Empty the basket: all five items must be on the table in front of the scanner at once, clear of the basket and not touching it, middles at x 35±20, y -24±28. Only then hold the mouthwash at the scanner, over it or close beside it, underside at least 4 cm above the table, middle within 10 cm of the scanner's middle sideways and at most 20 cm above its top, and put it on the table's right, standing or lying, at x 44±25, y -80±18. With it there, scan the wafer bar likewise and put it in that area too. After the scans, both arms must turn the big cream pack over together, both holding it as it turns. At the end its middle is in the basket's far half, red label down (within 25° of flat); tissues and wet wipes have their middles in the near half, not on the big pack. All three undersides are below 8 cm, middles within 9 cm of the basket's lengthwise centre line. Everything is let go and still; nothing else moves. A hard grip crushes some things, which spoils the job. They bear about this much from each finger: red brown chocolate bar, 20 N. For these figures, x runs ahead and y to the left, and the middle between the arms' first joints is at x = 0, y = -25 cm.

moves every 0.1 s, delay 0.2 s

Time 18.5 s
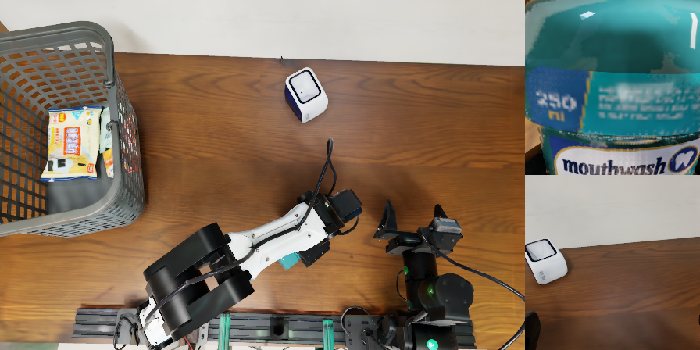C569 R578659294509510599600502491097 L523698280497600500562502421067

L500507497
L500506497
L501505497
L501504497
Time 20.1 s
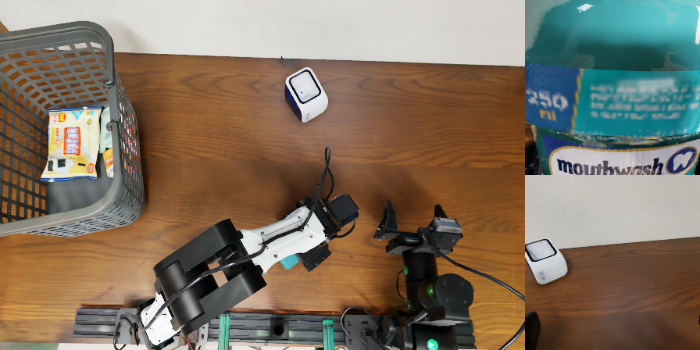C569 R578659294509510599600502491097 L524704280497600500562501421084

L501497500
L501497501
L501497501
L501497501
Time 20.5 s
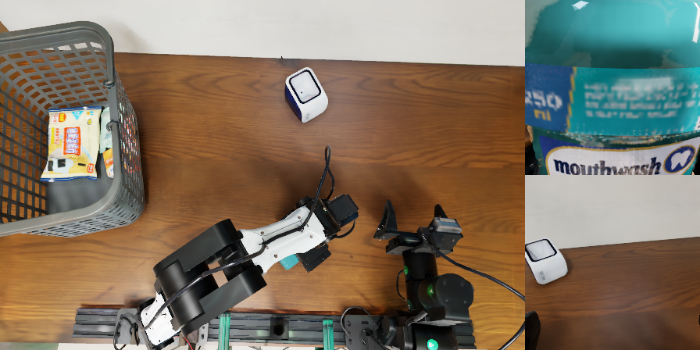C569 R578659294509510599600502491097 L524704279497600499561501421084

L501497501
L499474502501498499500
L498450504501497499500
L493435517504491496500
L493431532509484491500
L481435538509478492500
L474438539508475494500
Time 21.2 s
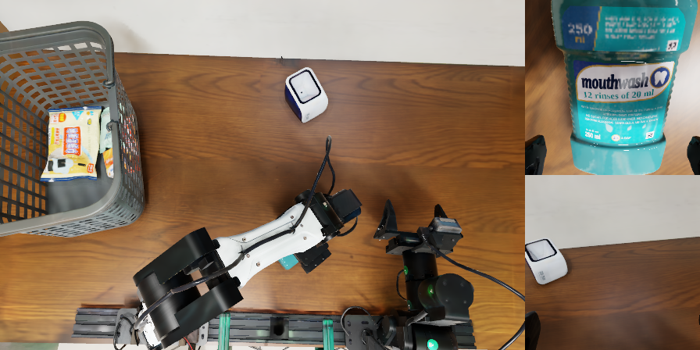C569 R578659294509510599600502491097 L520690279497600499562501422084

L471440538509474494507
L469440537510473494506
L466443536510472494500
L464446535511471494500
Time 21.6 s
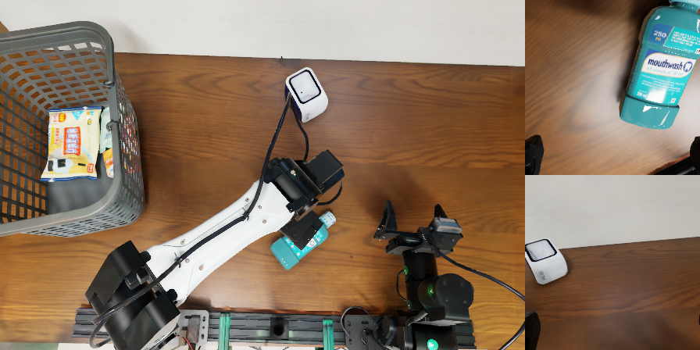C569 R578659294509510599600502491097 L512670288504600504578500438089

L463451533510471494500
L461454531510471495500
L460457529510471494500
L459460528509471495500
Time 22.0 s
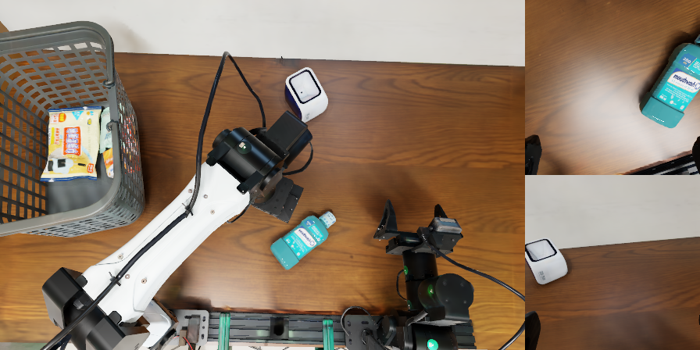C569 R578659294509510599600502491097 L500654297508599513592497461090

L458462525509471495500
L458465524509471495500
L457468521508471495500
L456469520508471495500
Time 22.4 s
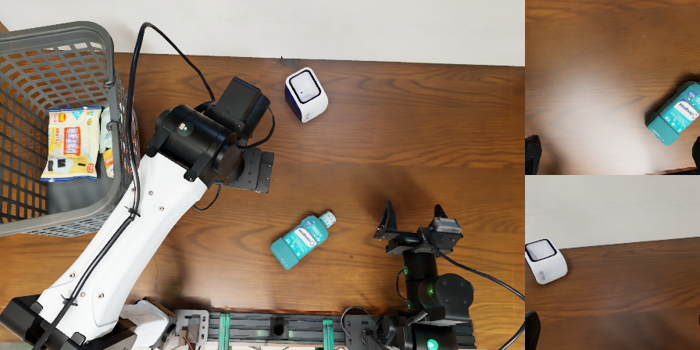C569 R578659294509510599600502491097 L488642304510597523599492487090

L457471518508472495506
L457473516508472495506
L457475514507473495500
L456475513507472495500
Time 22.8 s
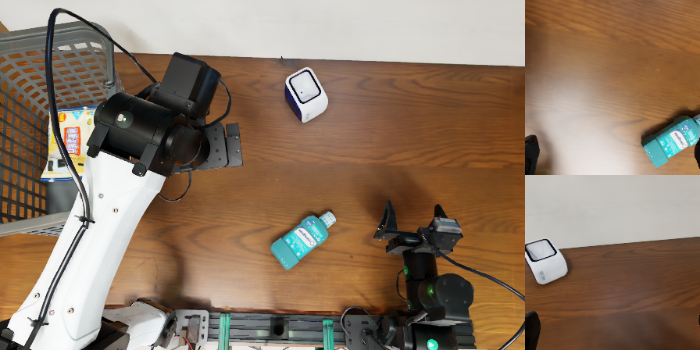C569 R578659294509510599600502491097 L476633310509594532598486513094

L456477513507472495500
L456478511507472495500
L455479510506472495500
L454480509506472495500
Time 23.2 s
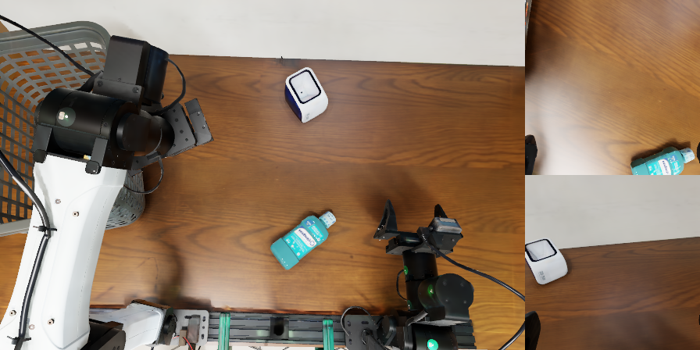C569 R578659294509510599600502491097 L463627314505592540590479537095

L453482509506473495500
L453486508506473495500
L453491508505473495500
L453495509505473495500
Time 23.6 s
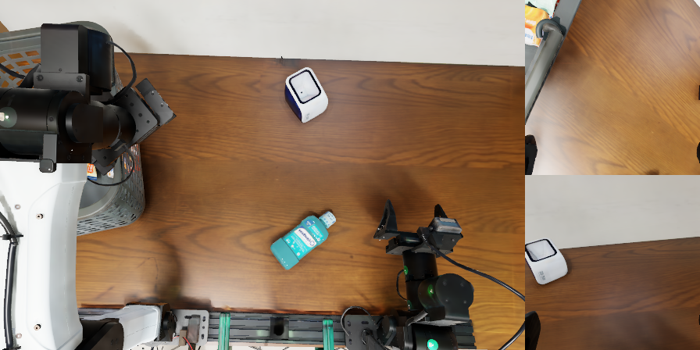C569 R578659294509510599600502491097 L448622316498589545576472558095

L453500511505473495500
L453505511503474495500
L455515511501475494500
L455524511500475494500
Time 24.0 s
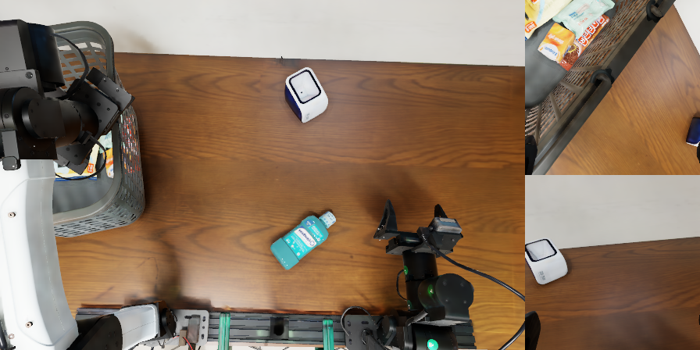C569 R578659294509510599600502491097 L436620318491587549560466572095

L458535511498476493500
L460541509497477493500
L461542508497478494500
L464544506497480495500
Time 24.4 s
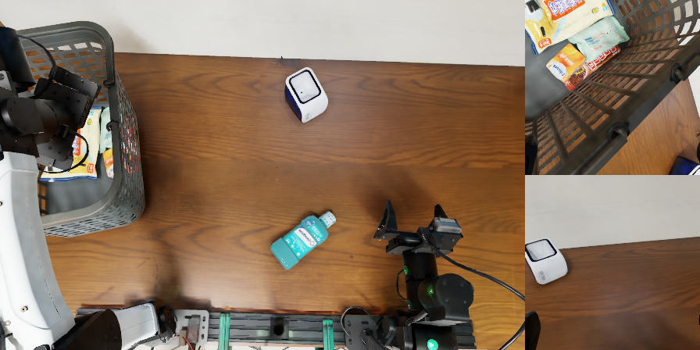C569 R578659294509510599600502491097 L422624321483585550538458583095

L465546505497480495500
L465547503497481496500
L466549501496481496500
L467550500496482497500
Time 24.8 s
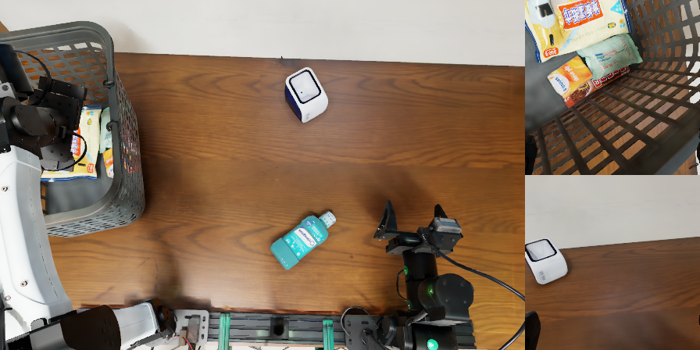C569 R578659294509510599600502491097 L413634324479585549522455587095

L468551499496482497500
L469552497496483498500
L469553496496483498500
L470553495496483498500
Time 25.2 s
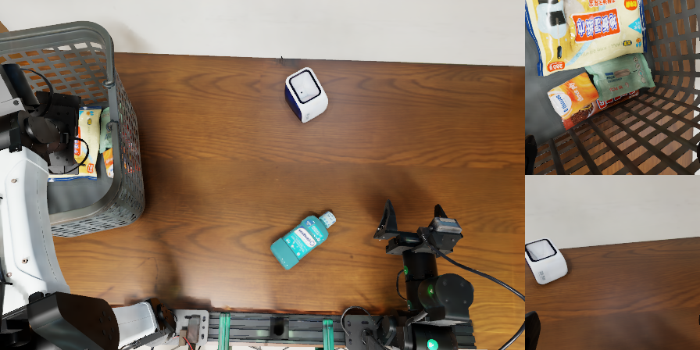C569 R578659294509510599600502491097 L405647326475584547509453588095

L471554493496483498500
L472553492496484498500
L474550491496485498500
L478541491495487499500
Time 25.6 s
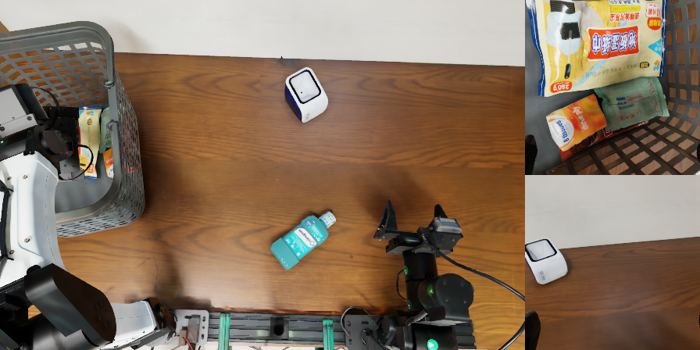C569 R578659294509510599600502491097 L398660327470584545498452588095

L481536491495488499500
L482532492496489499500
L483531491496490499500
L484530490496490499500
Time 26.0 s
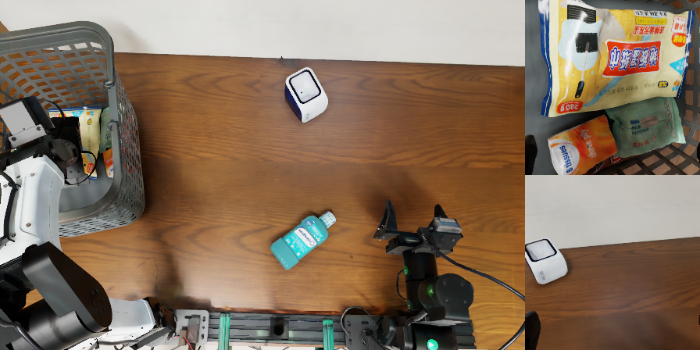C569 R578659294509510599600502491097 L394669327467584543490452587095

L485527491496491500500
L486526491496492500500
L488522491495493499500
L488522491495493499500
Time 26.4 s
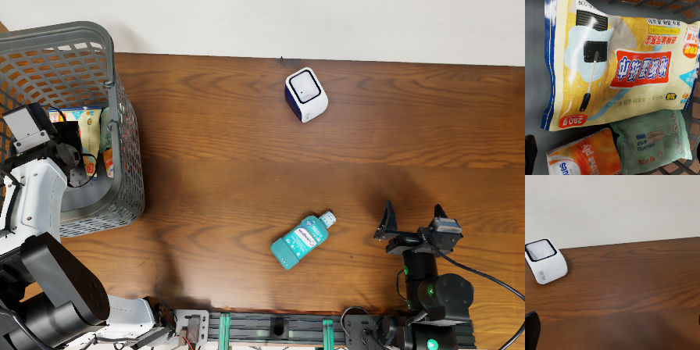C569 R578659294509510599600502491097 L392673327466584543487451586095

L487522492496492499500
L487524492496492500500
L488523491496492499500
L489520490495493499500
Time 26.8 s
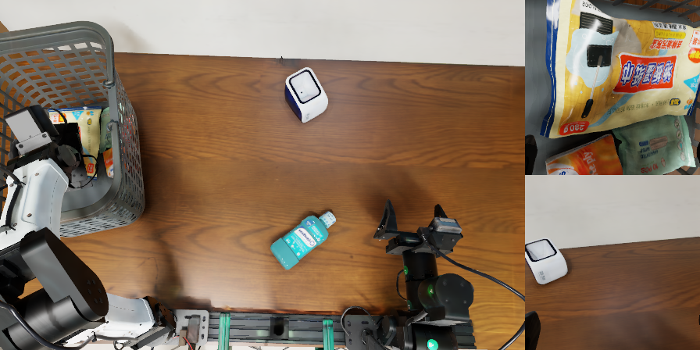C569 R578659294509510599600502491097 L391675327465584542485451586095

L489517491496494499500
L490516492496494500500
L490516492496494500500
L491516492495495499500
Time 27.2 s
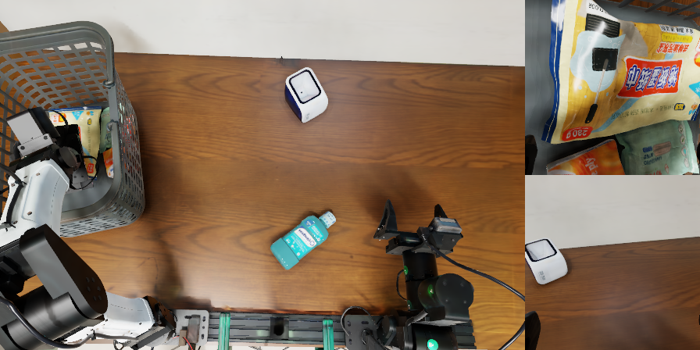C569 R578659294509510599600502491097 L391677326464584541484451586095

L492513492496496499500
L495507495498497500500
L498502498
hold
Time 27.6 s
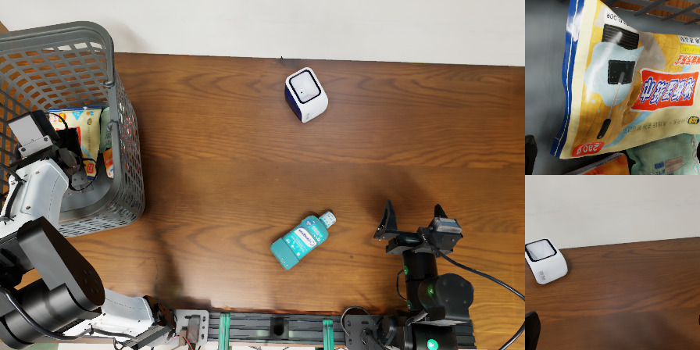C569 R578659294509510599600502491097 L389680325463585537480454586095

hold
hold
hold
L494510504499499502500
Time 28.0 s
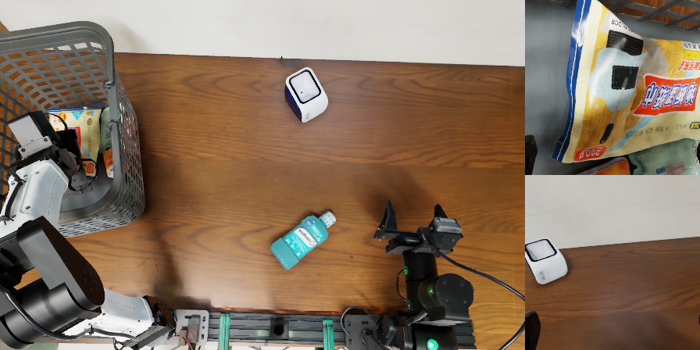C569 R578659294509510599600502491097 L388681324463585536479454586095

L487519507499498505500
L484525507497497506500
L486523504496497505500
L487517503497498505500
L491507503499499504500
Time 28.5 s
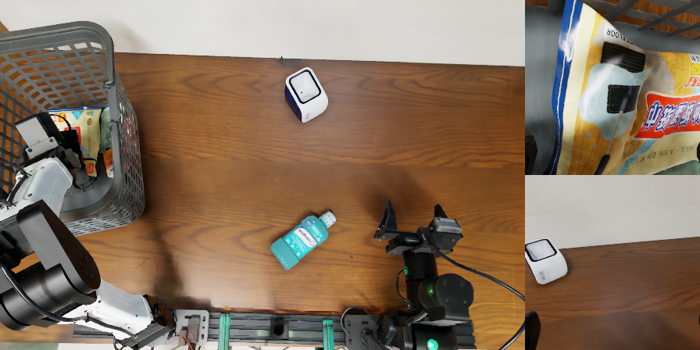C569 R578659294509510599600502491097 L385686327459584536480453586095

L493504504499499503500
L494504506
L493504508
L492501510
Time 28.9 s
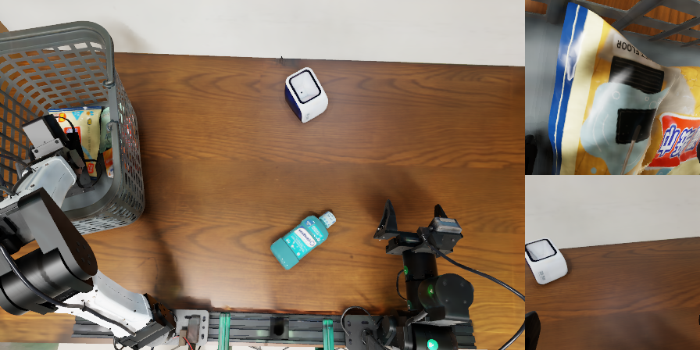C569 R578659294509510599600502491097 L382692327455583532479455587095

L493498510
L495498508
L497499507
L496499510
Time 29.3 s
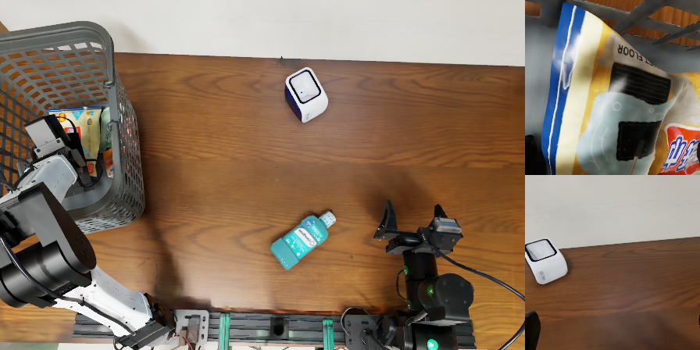C569 R578659294509510599600502491097 L381693328454583531479455587095

L497499511
L498499511
L500499508
L501499507
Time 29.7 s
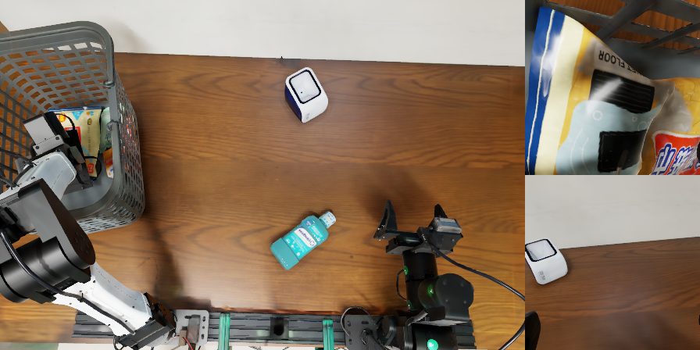C569 R578659294509510599600502491097 L379693330453582532479455587095

L501499506
L502499506
L502499506
L502499505
L501499505
L501499504
L501499504
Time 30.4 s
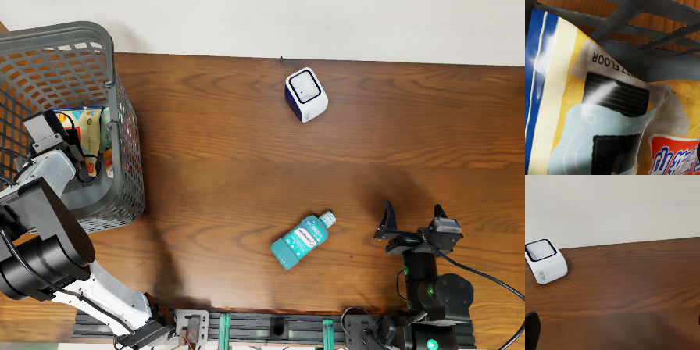C569 R578659294509510599600502491097 L379693331453583531479455587096

L501499504
L501499503
L501499503
L501499503
L501499503
L501499502
L501499502
L501499502
L501499502
L501499502
L501499502
L501499502
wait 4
L501483502501501500492
L501468502501501500492
L499452506501500501481
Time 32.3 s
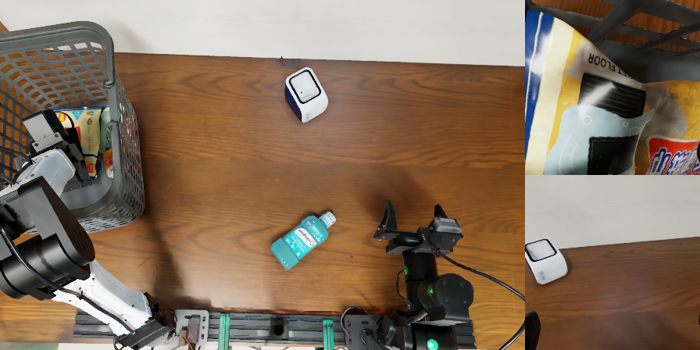C569 R578659294509510599600502491097 L379693331453583531479455587095

L495439508503499503485
L491431515503499505479
L488427519501498505486
L485427528501498506488
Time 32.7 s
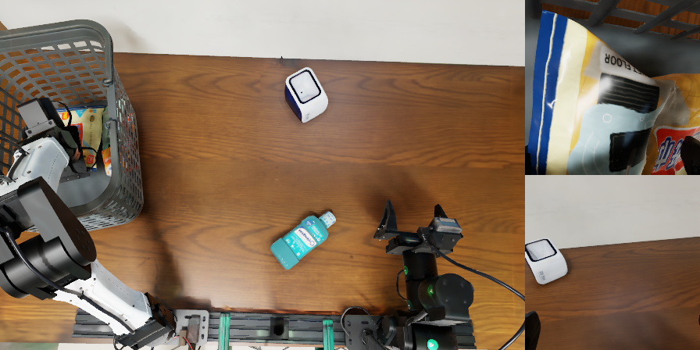C569 R578659294509510599600502491097 L381687332459587526478463590073

L483438531500497506494
L485462525494496504500
L485474522492496503500
L486481513495496504500
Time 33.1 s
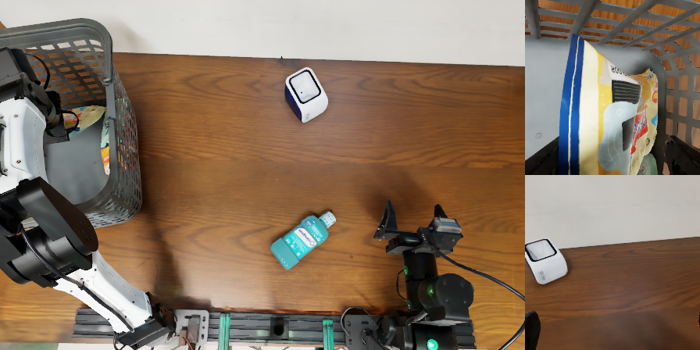C569 R578659294509510599600502491097 L380666344459587527481463591058

L488487504499496505500
L491494494498496504500
L492497490497496504500
L492497489497496504500
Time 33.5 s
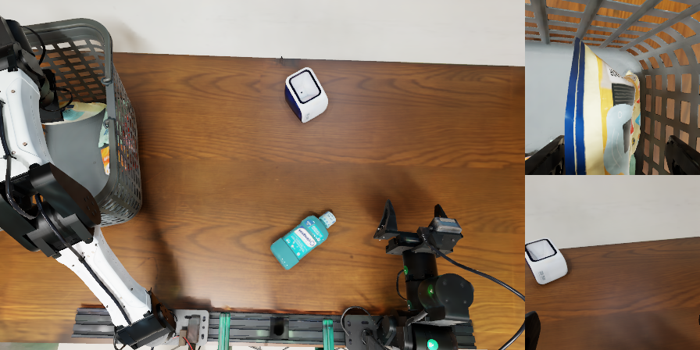C569 R578659294509510599600502491097 L379661351459588524481466592058

L492497489497496504500
L493497490497497503500
L495498491498498502500
L497498493
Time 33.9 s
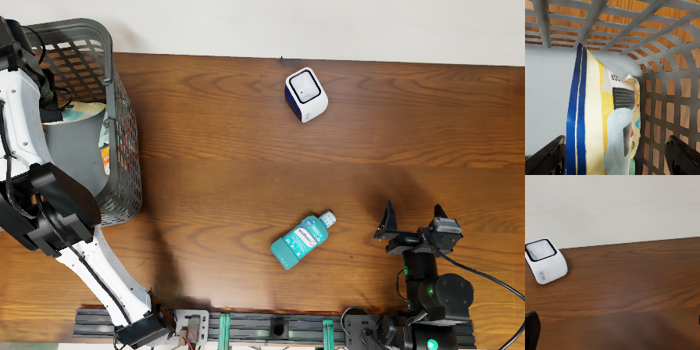C569 R578659294509510599600502491097 L378661350457587523480466592058

L499498495
L500499496
L500498497
L501497498
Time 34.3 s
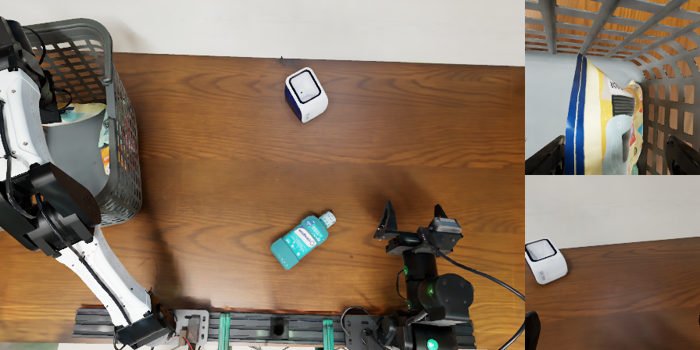C569 R578659294509510599600502491097 L377661349455587521480467592058

L500496499
L500495499
L500495500
L500494500
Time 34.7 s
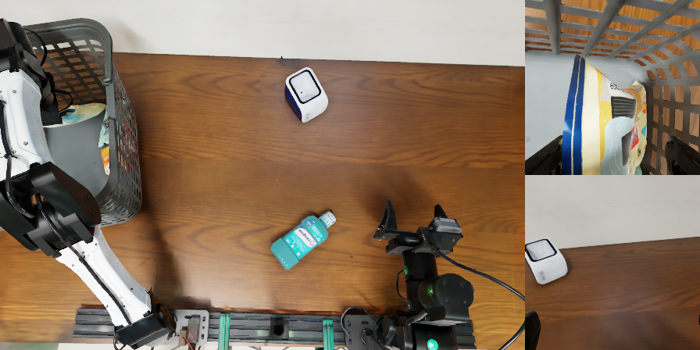C569 R578659294509510599600502491097 L377662349456587520479468593058

L500494500
L500495500
L500496500
L501498500
hold
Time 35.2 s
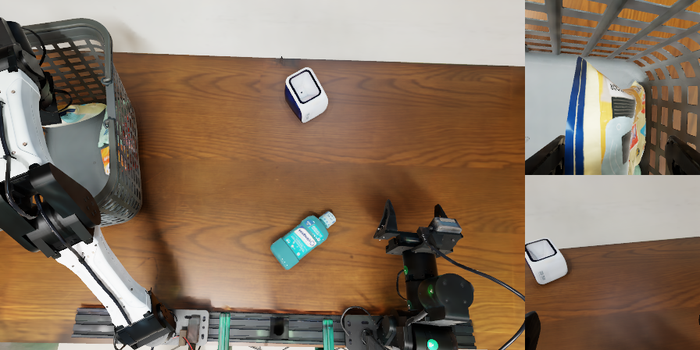C569 R578659294509510599600502491097 L377661349455587520479468592058

hold
L500502501
L500502501
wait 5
L500505501
L500508501
L500511501
L500510501
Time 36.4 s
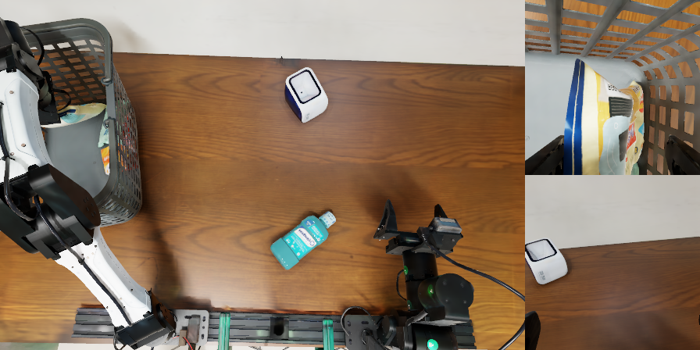C569 R578659294509510599600502491097 L377661348456587521479467592058

L501509501
L501509501
L501508501
L501505501
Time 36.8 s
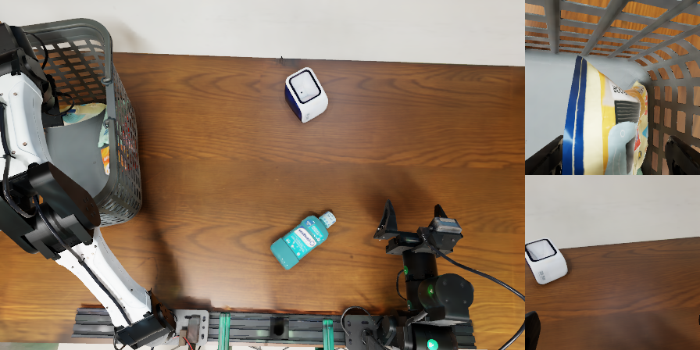C569 R578659294509510599600502491097 L377664349456587521479467592058

L501502501
L501501501500500500460
L501501500500500500460
L501501502500500500461
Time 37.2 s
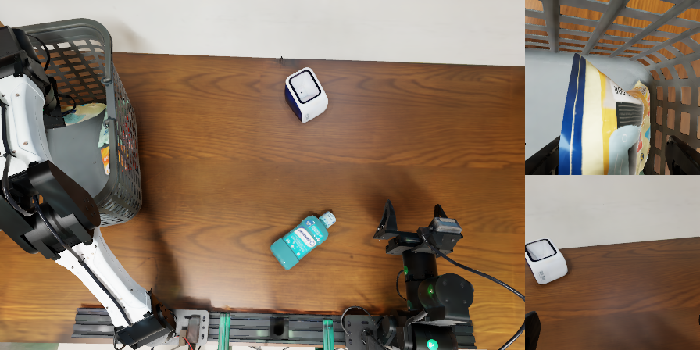C569 R578659294509510599600502491097 L377665349456587521479468592048

L501501502500500500466
L501501502500500500466
L501500502500500500466
L501500502
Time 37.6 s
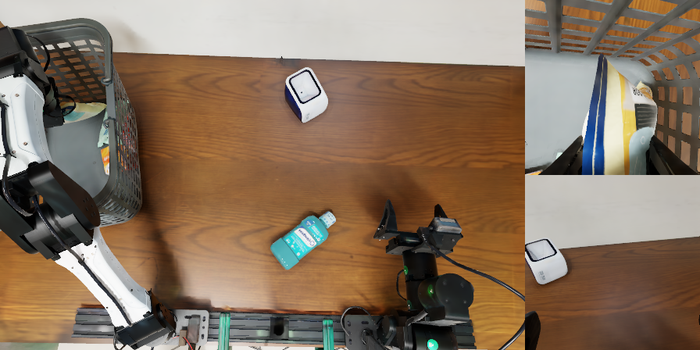C569 R578659294509510599600502491097 L377665348456587521479468592035

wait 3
L504479490502499501490
L508458479503499501490
L516438471509499501490
L521421469515499502490
L516435479515499503490
L513437478517499502490
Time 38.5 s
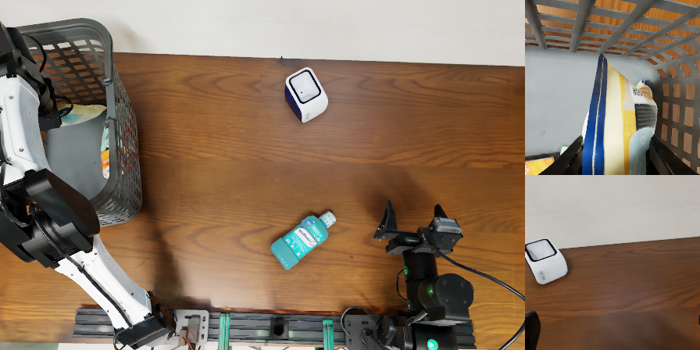C569 R578659294509510599600502491097 L380658343456587521478467592035

L512444474517499500490
L512440472521500499490
L510428472526500501490
L511425475529502501490
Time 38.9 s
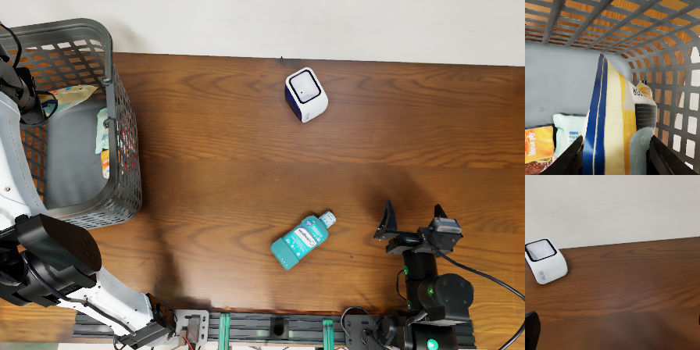C569 R578659294509510599600502491097 L385639337456582536478452585035

L514430478529504500490
L519442484527507499490
L524450489525510498490
L533460495523514497490
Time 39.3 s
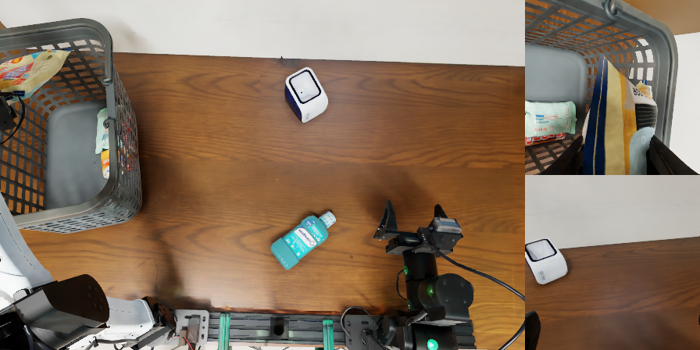C569 R578659294509510599600502491097 L386616329454567558480428567035

L539465497522516497490
L546474500518518498490
L550482502515518498490
L552492505511519499490
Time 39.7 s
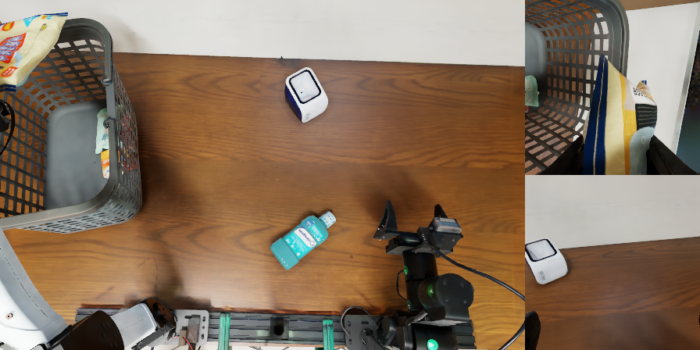C569 R578659294509510599600502491097 L394604327463552577486415551035

L555499508508520499490
L553501508506519500490
L552503507506519501490
L550503506505518502490
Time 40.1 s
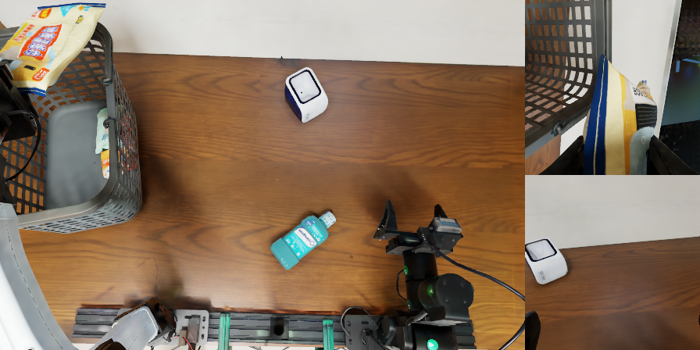C569 R578659294509510599600502491097 L409603328478545587493411544035

L549504504505518503490
L549505504505518504490
L549507504504518504490
L548508504503518504490
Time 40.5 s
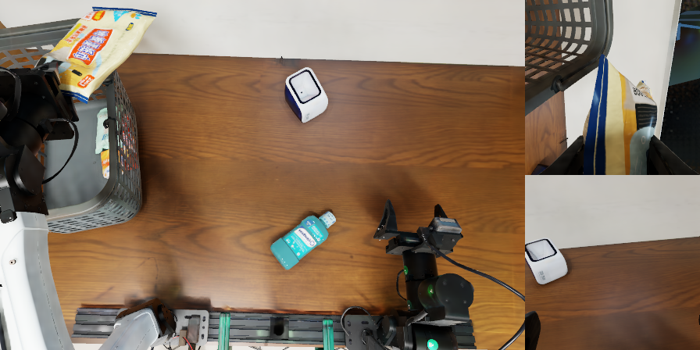C569 R578659294509510599600502491097 L423607331493542590500409542035

L547508503504517504490
L547509503504517504490
L546509501504517503490
L546509501504517503490
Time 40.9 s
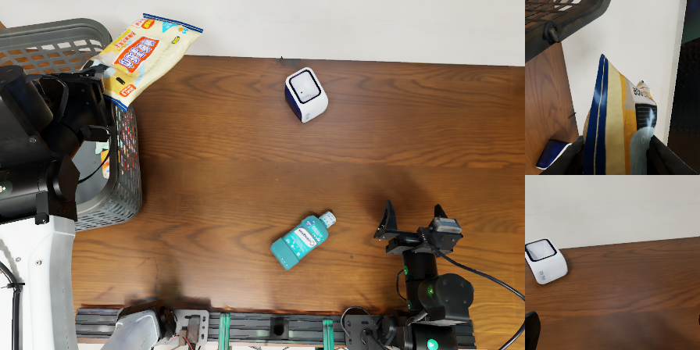C569 R578659294509510599600502491097 L438612334507542591509409541035

L545511501504517503490
L545511500504517504490
L544514499504517503490
L543516499503517503490
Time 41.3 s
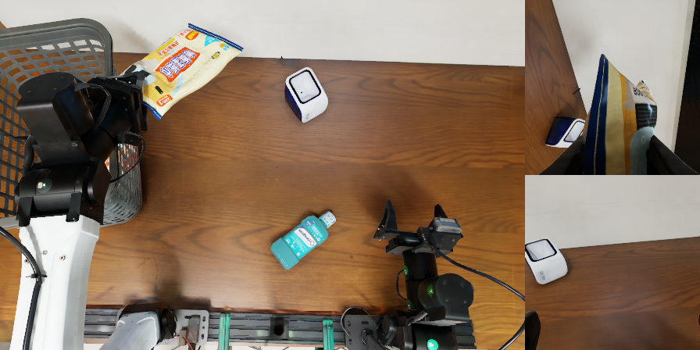C569 R578659294509510599600502491097 L451618335520541589517409538034

L542519500503516503490
L541522500502516502490
L540528500501516502490
L538533500500516502490
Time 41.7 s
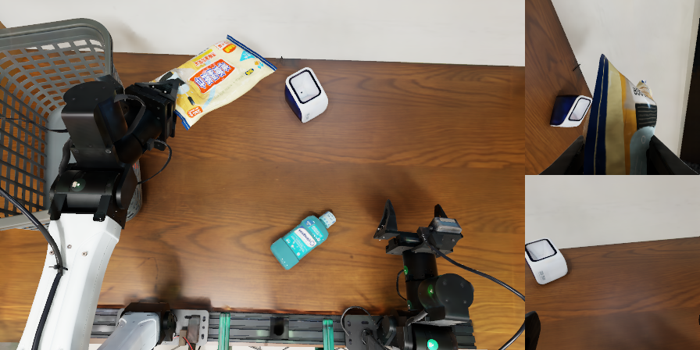C569 R578659294509510599600502491097 L464623336533539586524408532034

L537536500500516502490
L536536498500516501490
L535536497500517501490
L534538496499517500490
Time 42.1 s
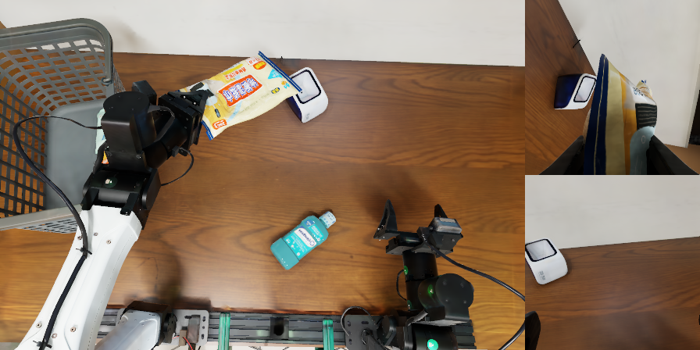C569 R578659294509510599600502491097 L474631336542539582529409528034

L534538495499517500490
L534539493499517500490
L534539492500517500490
L533540491500517500490
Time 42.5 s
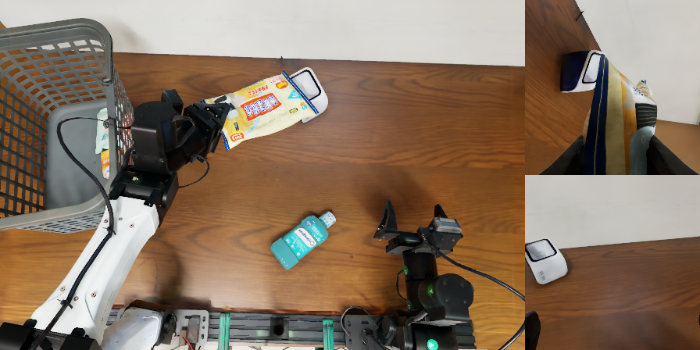C569 R578659294509510599600502491097 L484644337554539574533409524034

L532541490499517500490
L531541489499518499490
L531541488499518499490
L530540487499518499490
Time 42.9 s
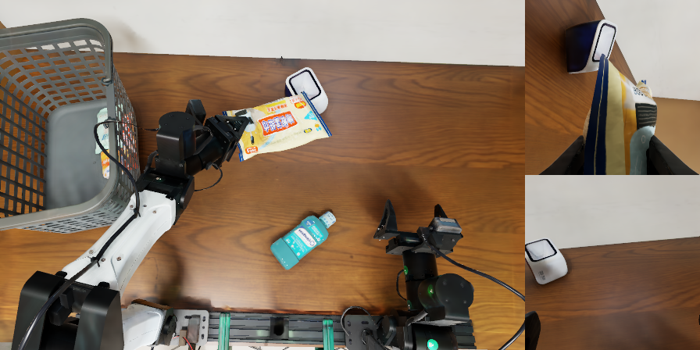C569 R578659294509510599600502491097 L493656336564539567535409520034

L530541485499518499490
L530541484500518498490
L529541483499518498490
L527543482499517498490
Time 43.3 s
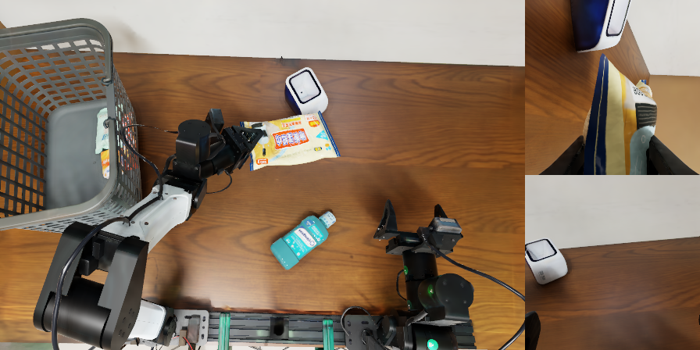C569 R578659294509510599600502491097 L501669335572538557537408515034

L524543482499516498490
L522542482499515498490
L516543483498512499490
L511542485499509499490
